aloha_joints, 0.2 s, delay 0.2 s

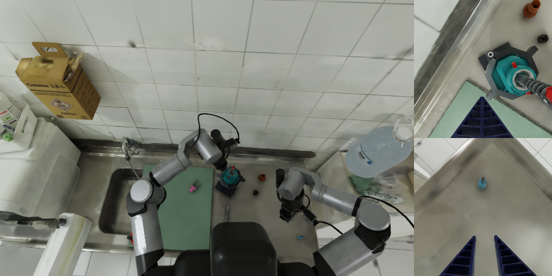R joints -97 -86 96 -119 -104 86 100, 220 -321 73, -38 -22 -90, -65 76 8, 27. L joints -98 39 -56 -74 88 88 90, 465 -9 189, 17 -28 -94, -87 -50 -1, 0. Camera 58 50 1170, 48 0 -88, -2 -100 -1
[-1.704, 0.673, -0.976, -1.298, 1.542, 1.532, 1.567, 0.00, -1.685, -1.497, 1.682, -2.084, -1.821, 1.508, 1.748, 0.26]

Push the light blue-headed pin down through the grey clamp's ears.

[-1.704, 0.673, -0.976, -1.298, 1.542, 1.532, 1.567, 0.00, -1.661, -1.479, 1.718, -2.081, -1.800, 1.527, 1.796, 0.27]
